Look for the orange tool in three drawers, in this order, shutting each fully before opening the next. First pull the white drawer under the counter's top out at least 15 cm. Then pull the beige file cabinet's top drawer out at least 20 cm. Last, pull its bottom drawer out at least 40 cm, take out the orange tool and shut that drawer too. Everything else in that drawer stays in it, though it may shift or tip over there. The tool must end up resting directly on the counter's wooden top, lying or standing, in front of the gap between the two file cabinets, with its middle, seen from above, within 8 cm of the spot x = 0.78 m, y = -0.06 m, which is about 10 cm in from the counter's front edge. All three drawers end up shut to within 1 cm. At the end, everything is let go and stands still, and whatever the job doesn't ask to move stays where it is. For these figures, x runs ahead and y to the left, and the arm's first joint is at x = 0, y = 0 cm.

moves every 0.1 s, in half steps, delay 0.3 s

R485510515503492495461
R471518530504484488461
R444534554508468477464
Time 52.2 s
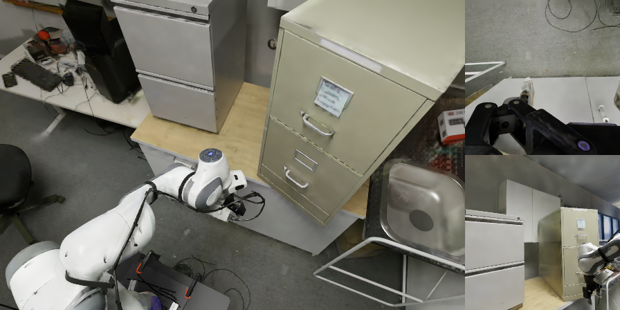C555 R498746349514598488413518546079e415643269

R424544571510458469473
R407548577513452464482
R400550578513450462491
R401548576514450460500
R403548575516450461500
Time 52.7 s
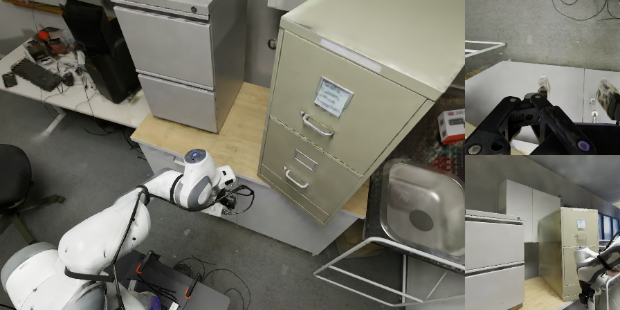C555 R494750357522597493409523535049e414643269

R405548576516450461500
R406548579515450463500
R409552581514452465500
R411556586513452466500
R413558592515452467500
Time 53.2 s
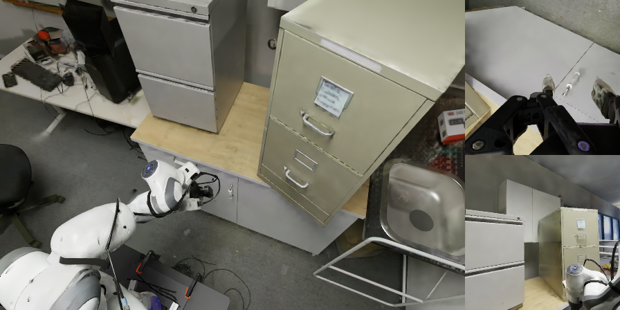C555 R473761375547587515412547505040e410643271

R413558599515450467500
R414556606515450467500
R418554612515452467500
R410554618516452466500
R405556619516450466500
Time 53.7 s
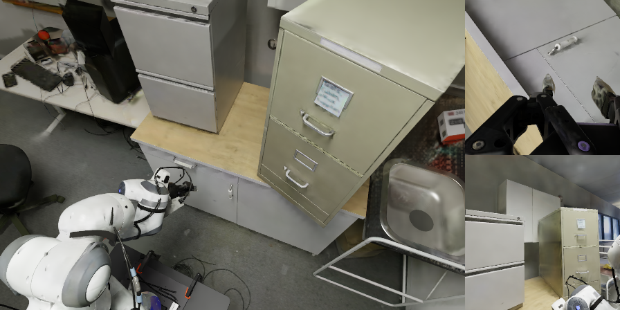C555 R455771388557572539428567482040e412644281

R400558619516450466500
R399560618517450468500
R401560613516450470500
R405560610514452469500
R422552592513460475500
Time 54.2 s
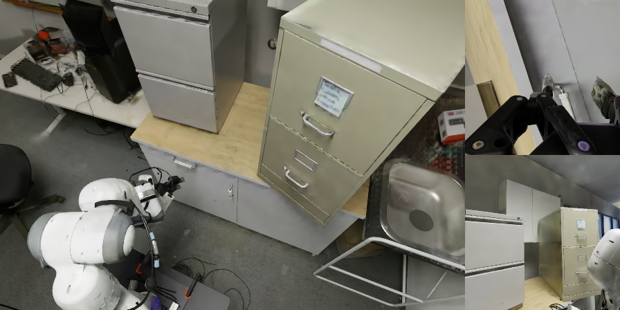C555 R439781405556554563455583468040e418649299

R436542577510468481500
R463528553507480488500
R483512536505490491500
R496500525504496493500
R500494518503496495500
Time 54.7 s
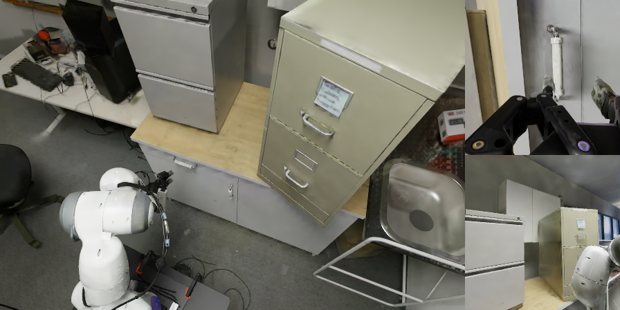C555 R423790420544540580478591466040e423659316

R499492515503496495500
R498494512
R499494511
R498498508
R498500504
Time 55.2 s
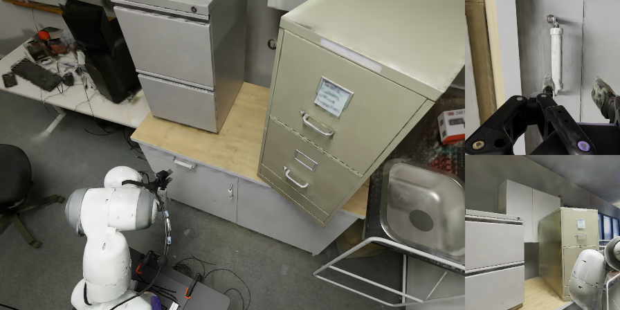C555 R422792423543539582481592466040e423661320

hold
hold
hold
hold
hold
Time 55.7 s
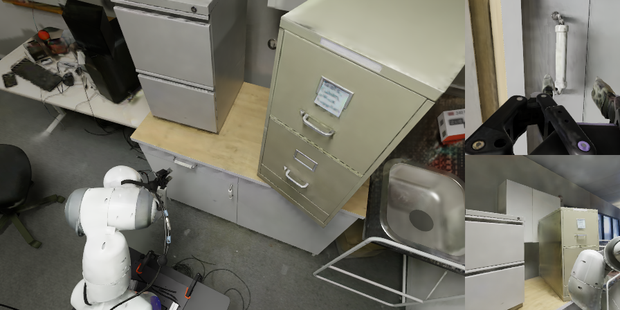C555 R422791424543537582483593467040e423662320

hold
R522502514
R542506527499502502500
R565514548
R575526563
R567534565495502504500
R555538563495502504500
R529534543495502504500
R511526526495500504500
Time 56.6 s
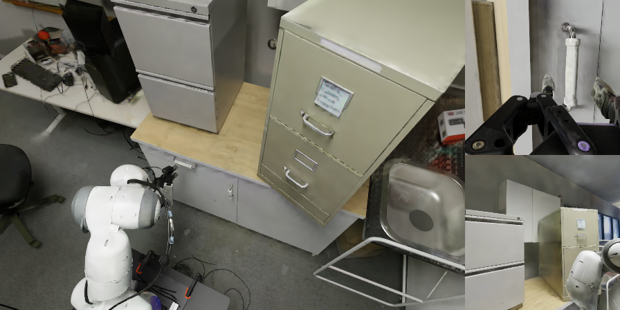C555 R431791430544535583484594469040e425664322

R498518512495498504500
R497510505495498504500
R497504501495498504500
R498502499495500504500
hold
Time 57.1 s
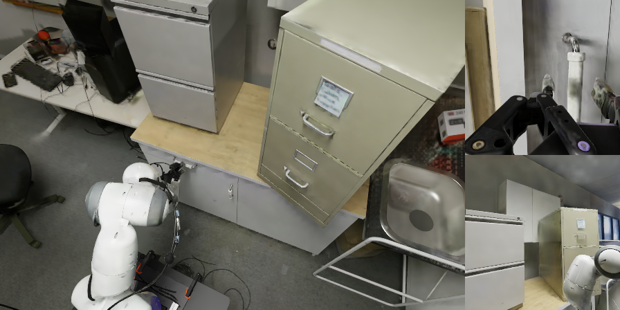C555 R436795437545535582484594468040e429669327

hold
hold
hold
R499496497
R499496497
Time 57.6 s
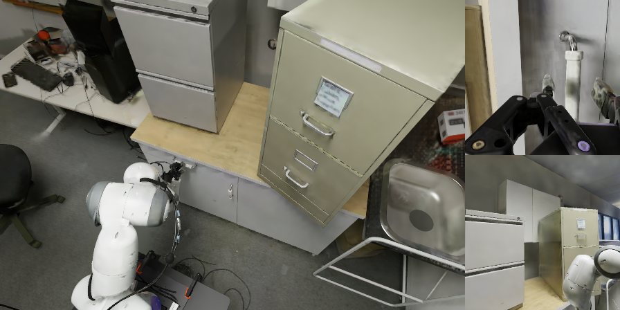C555 R436796437544538582483593467040e430669327

R499498497
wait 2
R502498496
R502498496
R502498496500500500460
R500498496500500500460
R500500496500500500464
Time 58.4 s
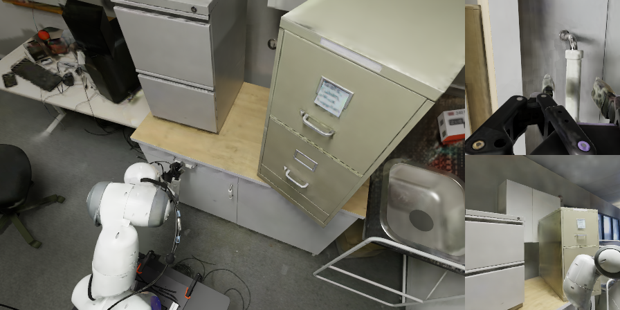C555 R436796437544538582482593467040e430669326

R500500496500500500473
R498500495500500500482
R500500496500500500491
R495500484
R491498475
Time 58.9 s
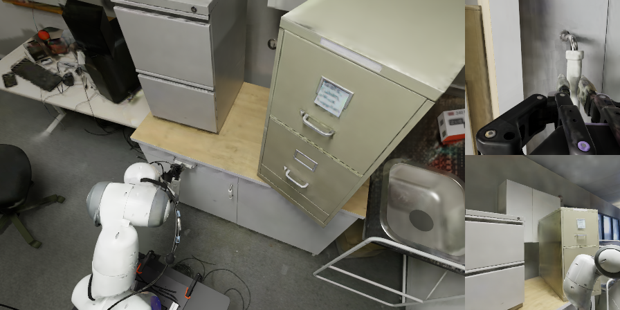C555 R436796437544538581482593467010e430669326

R480498448
R471496430
R462492405
R455488388506502501500
R450484376507502499500
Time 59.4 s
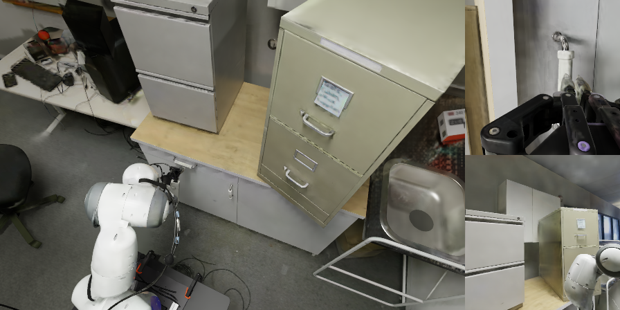C555 R434797433543540581482592464000e429668325

R448482373507502499500
R450478381507500499500
R452476391509500500500
R464474415510500498500
R470476437510500498500
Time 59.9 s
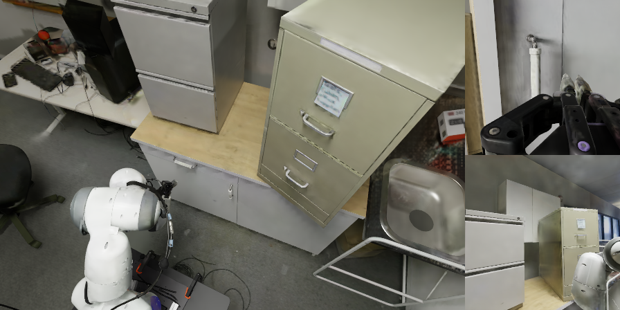C555 R427798414544541580482591463000e425662320

R479478466509500500500
R486480488511500501500
R491480504511500501500
R491484509510500503500
R490486510508500502500
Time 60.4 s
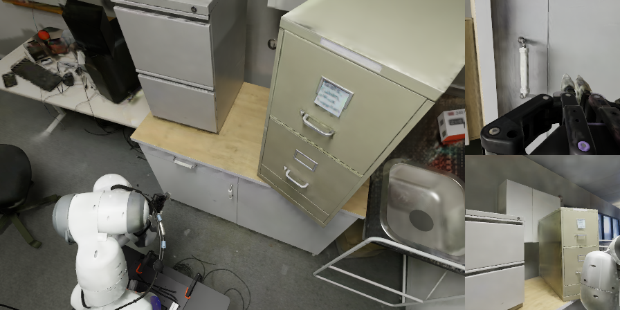C555 R421798396544541580483591463000e419657315

R490486510508500502500
R490488510508498502500
R492492507
R495496504
hold
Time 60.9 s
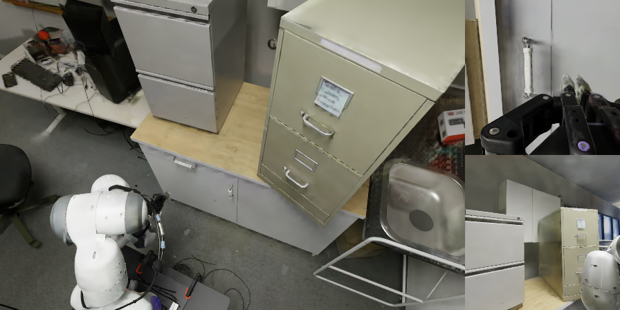C555 R421796396544539581482592465000e419657314

hold
hold
hold
hold
hold
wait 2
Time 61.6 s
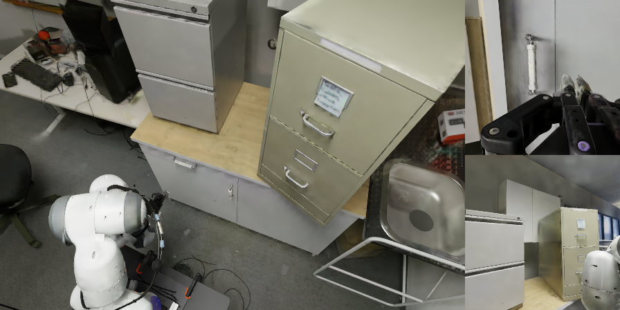C555 R420795397544538582482593467000e418657314

hold
hold
R506502523500500500540
R514502546498500499540
R526502587498500499537
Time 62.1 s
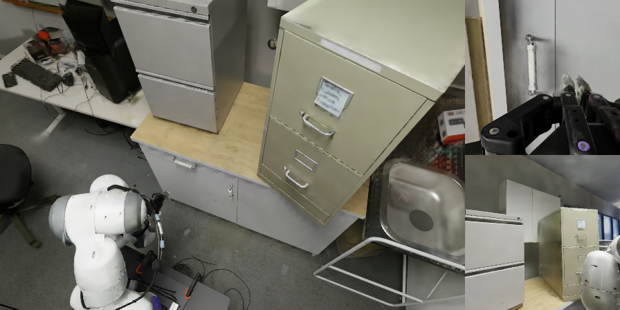C555 R420795397544538582482593467000e418657314

R535506618497500501528
R539514639495500502520
R544522648493502501512
R546534644491502500500
R546542640490502502500
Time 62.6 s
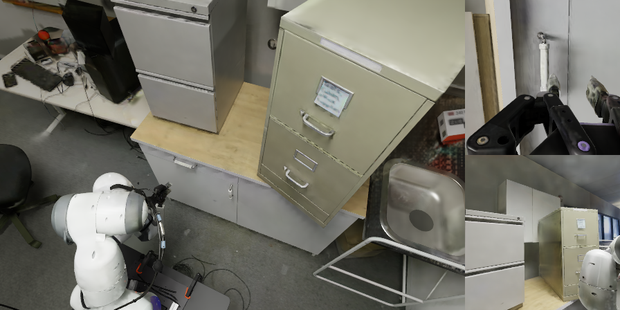C555 R423792407543535583483594470033e420658315

R542552625490500502500
R543558611490500502500
R539562593492500502500
R535562580492500502500
R523554555492500502500
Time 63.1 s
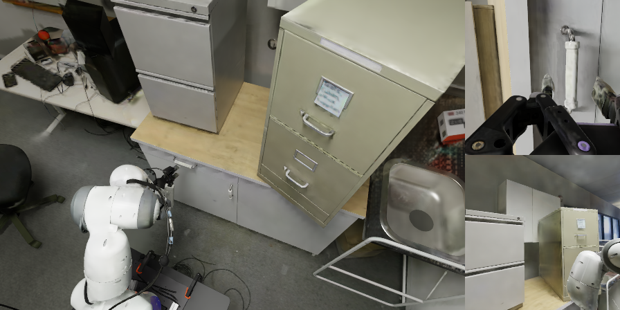C555 R431791430544534583483594470040e425664322

R514546537493500501500
R507536522493500501500
R504530514493500501500
R503526511493500501500
R504524509493500501500
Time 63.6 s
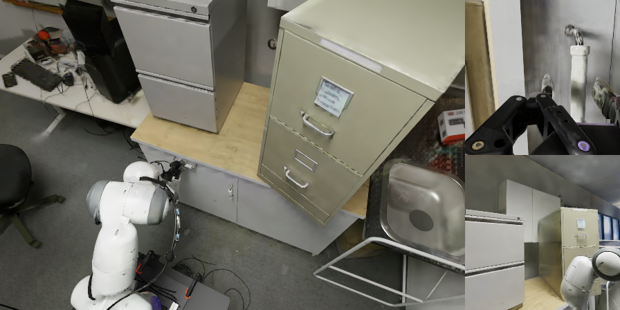C555 R435796441544535583483594469040e429671328

R504522509495500502500
R506518506
R503510504
R499504502
R496498500
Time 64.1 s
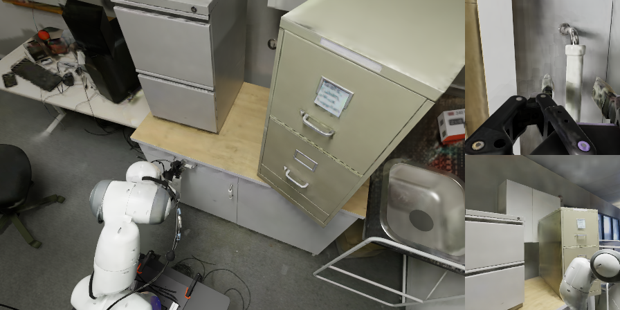C555 R436799442544537582483593467040e430673330

R494496499
R496494498
R499496497
R502496496
R502496496
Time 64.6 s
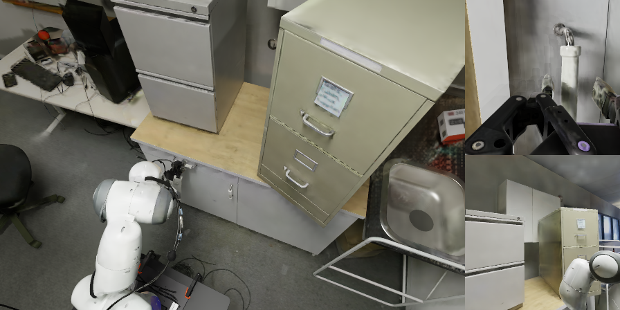C555 R436800443543538582482592466040e431674330

R502496496
R502496496
R502496496
R500496496500500500460
R500496496500500500460
R500496496500500500463
R500496496500500500472
R499502493500500500479
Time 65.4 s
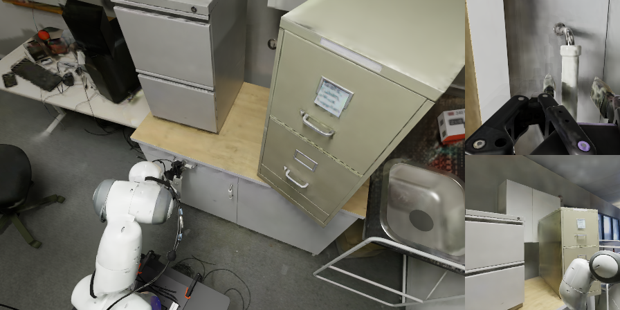C555 R436800443543538582482592467033e431674330

R498502492500500500479
R494502481500500500479
R489502469
R477502440
R467502417e469464477
R456502386e461454470
R449502366
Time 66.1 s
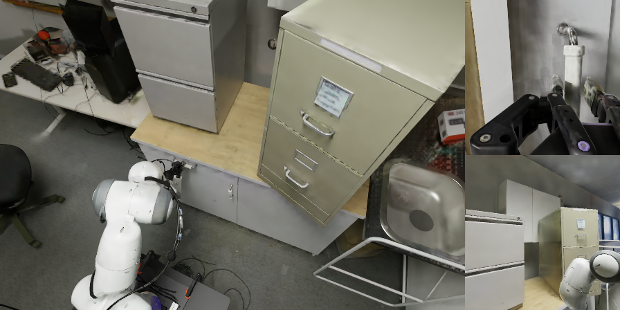C555 R436799442543538582482593467022e430673330

R443502352
R439502345
R441500351
R444500359
R454500383
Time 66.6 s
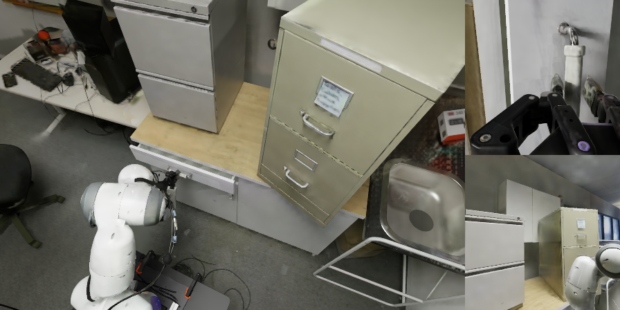C555 R429799426542537583484593467022e426667325

R460500404
R473500436
R482500461
R489500478
R493500487
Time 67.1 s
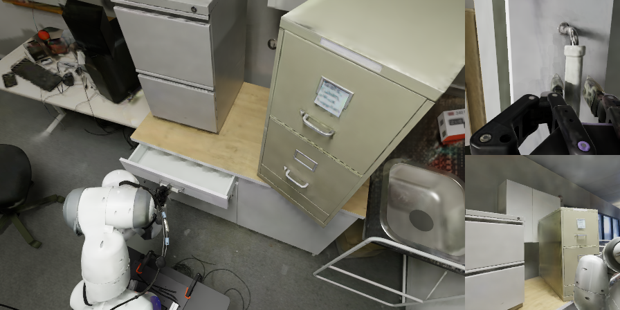C555 R422799406542538582484593466022e421662320

R494500490
R495500493
R496500495
hold
hold
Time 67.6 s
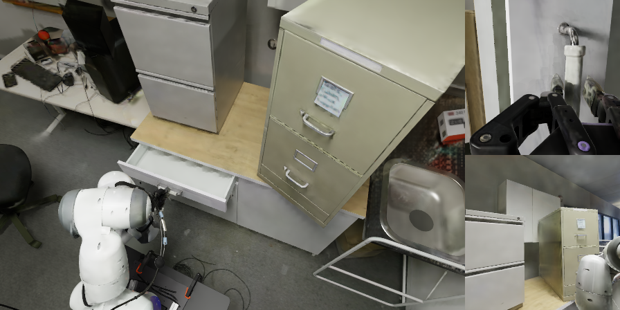C555 R420799403543538582484593466022e419661320

hold
hold
hold
hold
hold
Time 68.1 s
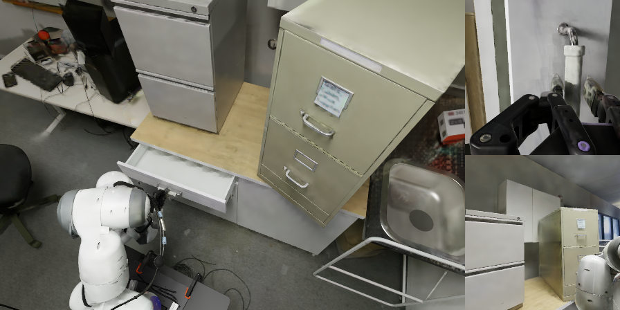C555 R420799402544538582483593466022e419661320

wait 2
R508500527
R517500550
R534500590
R551500634
R565500671
R576500697
R577500700
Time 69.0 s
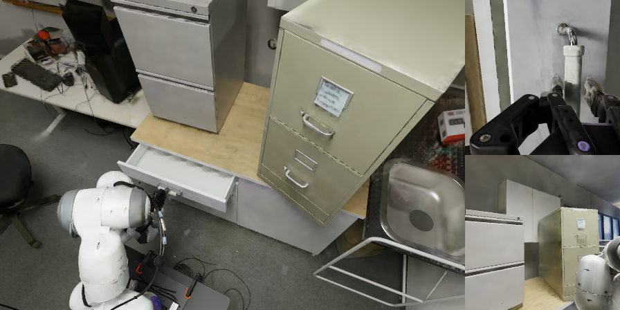C555 R421799404544538581481592467022e419661320

R574500693
R564500665
R555500640
R547500620500496496490
R543500607500496496490
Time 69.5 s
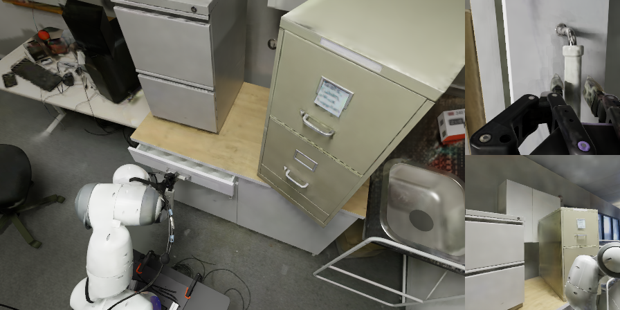C555 R430799427544539581480592467022e425667326

R540502603500494496490
R540502600500494496490
R524502561500494496490e505526521
R509502521500494496490e496508507
R508500515500494496490
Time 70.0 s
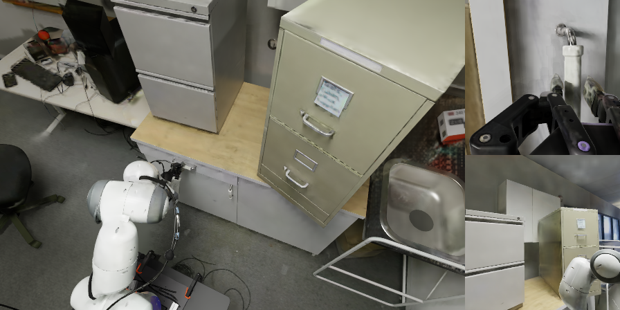C555 R436799441545539580480592467023e428672330

R508500515500494496490
R508500515500494496490
R508500515500494496490
R508500515500494496490
R506500514500494496490
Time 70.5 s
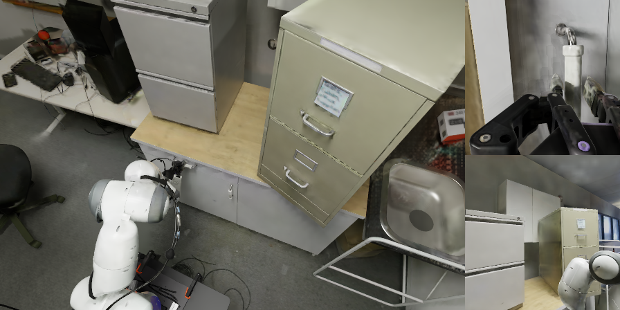C555 R436799443545539580480592467022e428673331

R506500514500494496490
R506500514500494496490
R506500514500494496490
R506500514500496496490
R506500514500496496490
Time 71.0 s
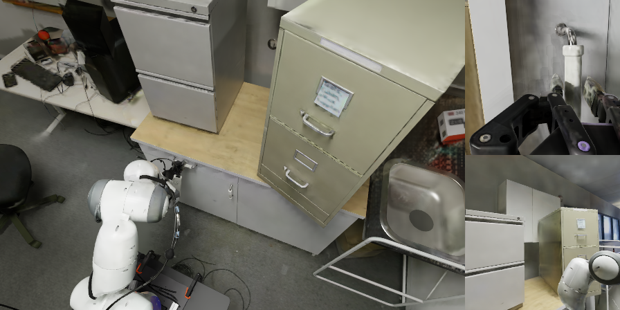C555 R436799443545539581480592467022e427673331

R506500514500496496490
R508500515500496496490
R503500506500496496516
R498500499500496496516
R492498482500496496516
R489494465498496495509
R489488435498498492500
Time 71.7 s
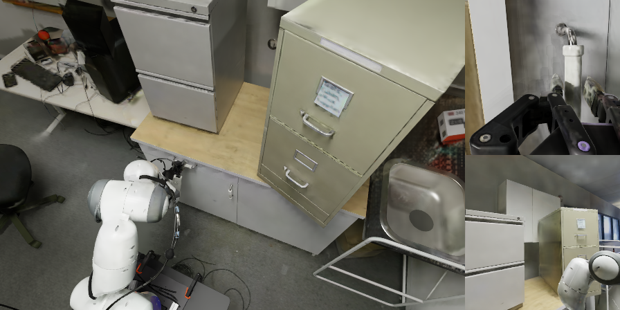C555 R436799443544538581480592467026e427673331

R488474412498498490500
R498452388498502490500
R510428374498506490500
R550388381502512488500
R582358389503518486500
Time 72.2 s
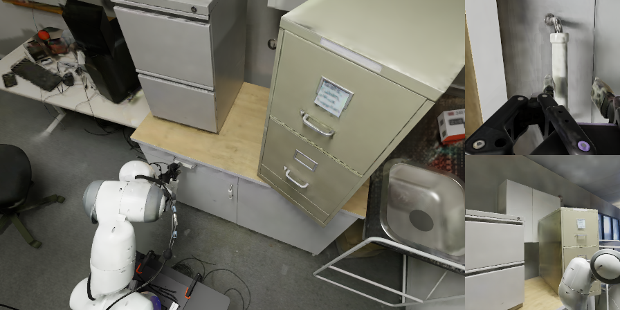C555 R430800437542539582479592467038e425670328

R605338397504522484500
R616334396502524483500
R618338397500522484500
R617342395497522485500
R616346396495522484500
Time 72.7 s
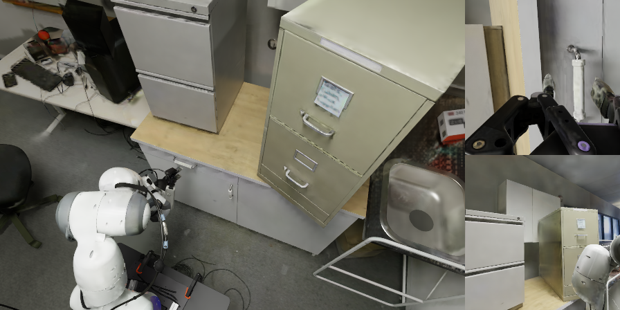C555 R437782422549535580479594472038e420656312

R614346396495522484500
R612348396496522482500
R612350396495524484500
R610352395495524484500
R609352397495524484500
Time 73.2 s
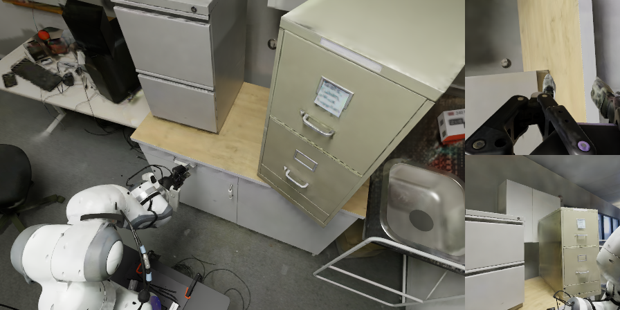C555 R455755409560530574479595478038e413645286

R608352399495522484500
R606356398492522485500
R605358400492522485500
R604360399492524485500
R604360403494524486500
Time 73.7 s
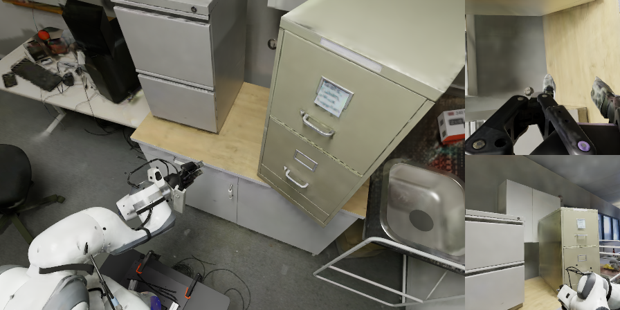C555 R473728395571525566481597484038e404644262

R603360408493522487500e450526437
R604356415493522487500e458522455
R608354421493522487500
R609354431491522486500
R610354438490522488500
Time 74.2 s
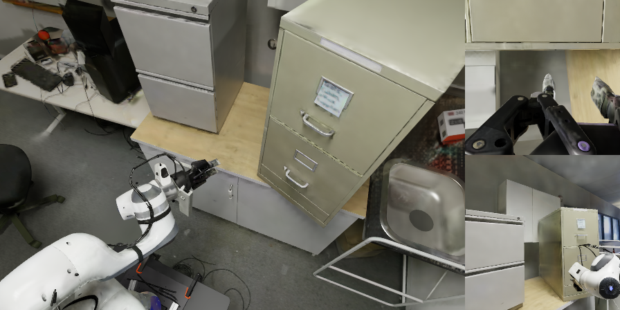C555 R490703380581519556484598489038e395648247

R611354448490522488500
R613354458490522490500
R615352471491522491500
R619354482491522491500
R618364495489522492500
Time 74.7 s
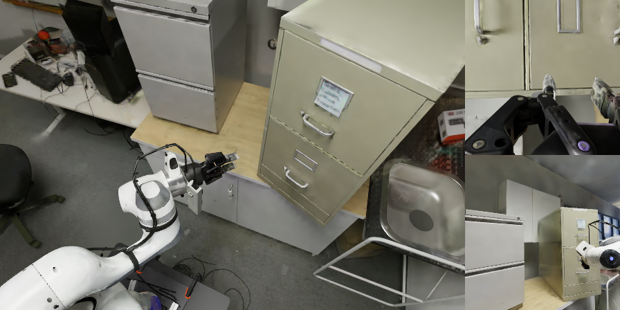C555 R507675369589513545488599494038e391650243

R619374502489522492500
R603402507488520493500
R588424509487516495500
R566458503486512497500
R551478498486510497500
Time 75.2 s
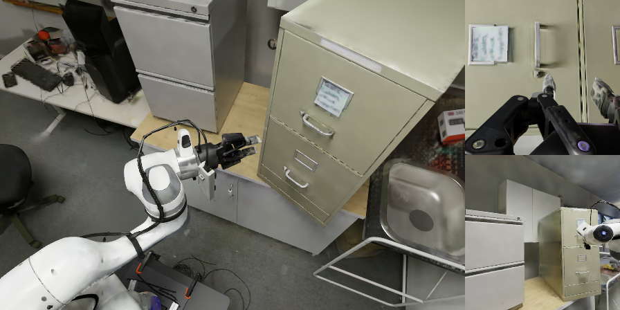C555 R522648365594508535492600499038e395647249

R539492491486508497500
R533498488488508498500
R530498486488508498500
R528498486488508498500
R524500490488506498500
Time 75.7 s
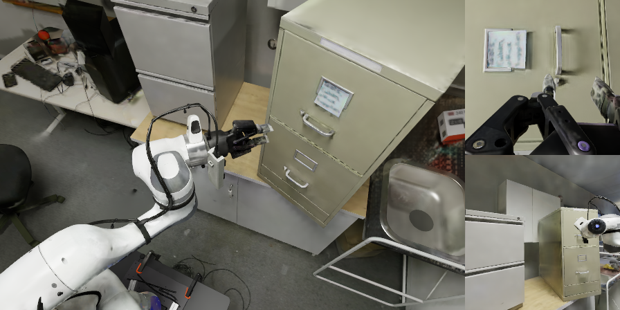C555 R528641368595507532493600499038e399645254

R515500497489504499500
R506500501492502498500
hold
hold
hold
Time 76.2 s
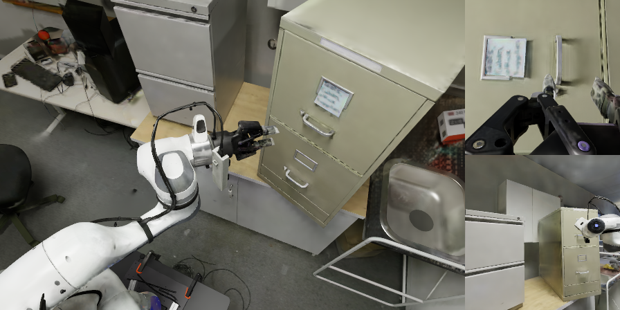C555 R532641366596508528493600495038e400645255

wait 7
R518500500
R537502504
R570504510
R598504520
R617506531
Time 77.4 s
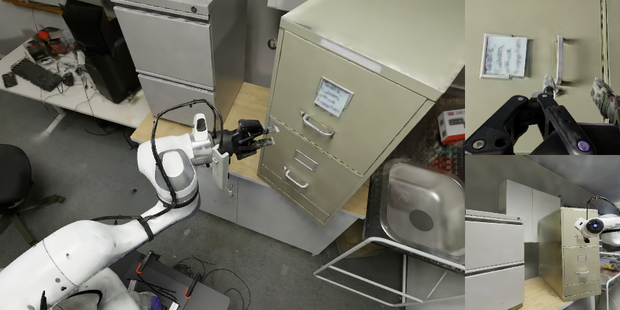C555 R532640366596508528494600493038e401645257

R627506538
R622506542501494498500
R612504546501494498500
R592500544501492498500
R577498543502492496500
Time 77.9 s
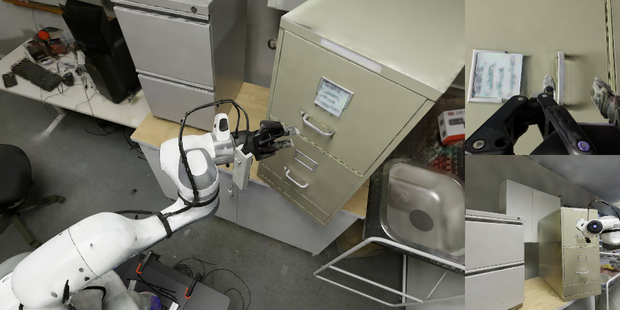C555 R548641366596509525493599493038e409643263

R552498534502492496500
R533498527502494496500
R518498521502494496500
R508496518502494496500
R506498514501494498500
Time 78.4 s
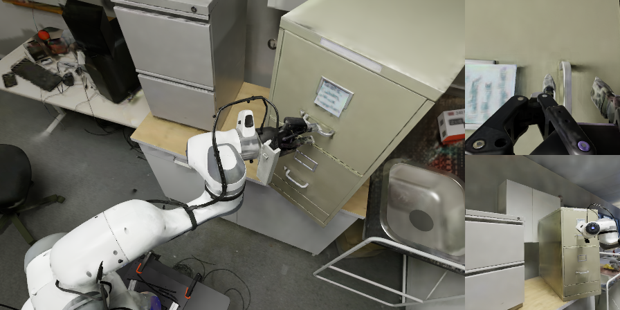C555 R562642370596509526492599493038e419643272

R504500514501494498500
R505502512
R504502509
R503502506
R500500504
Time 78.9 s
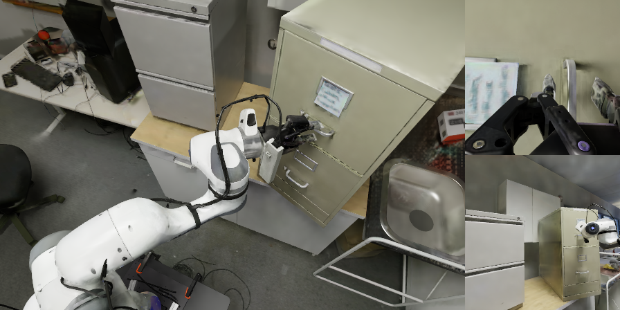C555 R563642371596509527493600493038e421643273

hold
hold
hold
hold
hold
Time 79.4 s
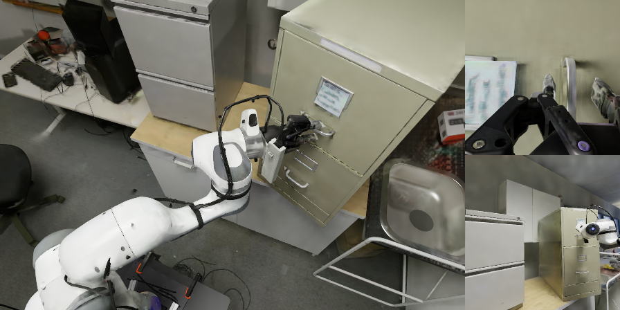C555 R564642372596508528494600493038e422644274

hold
hold
R499500497500500500462
R497500496500500500462
R497500496500500500465
